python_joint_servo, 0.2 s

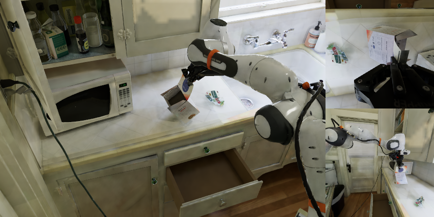R joints -27 42 -2 -62 13 117 1, 733 -352 244, 28 4 -96, 55 82 20, 4. Camera 158 572 1075, 46 -58 -68, -78 -62 0
arm.servo_j([-0.474, 0.730, -0.038, -1.074, 0.234, 2.036, 0.018])
arm.gripper.move(0.004)

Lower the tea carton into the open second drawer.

arm.servo_j([-0.427, 0.516, -0.057, -1.364, 0.182, 2.108, 0.051])
arm.gripper.move(0.000)
